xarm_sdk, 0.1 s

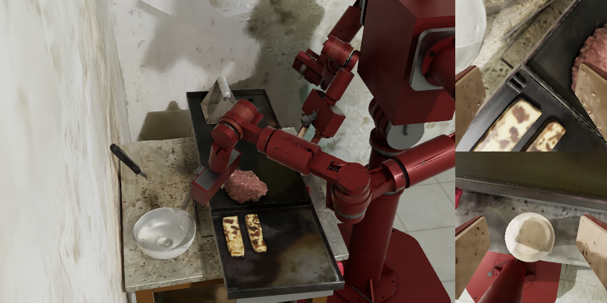R 245 -53 120, 43 7 -90, 18 -98 1, 59. L 560 186 167, 6 -39 -92, -70 -68 24, 60. Camera 685 1262 1143, -12 -78 -61, -99 15 0
right.set_servo_cartesian([244.7, -53.4, 119.5, 179.2, -25.9, 10.7])
right.set_gripper_position(679)
left.set_servo_cartesian([560.3, 186.4, 166.7, 165.1, -18.4, -41.1])
left.set_gripper_position(690)

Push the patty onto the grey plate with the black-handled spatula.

right.set_servo_cartesian([244.7, -53.4, 119.4, 179.3, -25.9, 10.6])
right.set_gripper_position(664)
left.set_servo_cartesian([580.6, 183.7, 175.7, 167.2, -16.9, -34.8])
left.set_gripper_position(688)
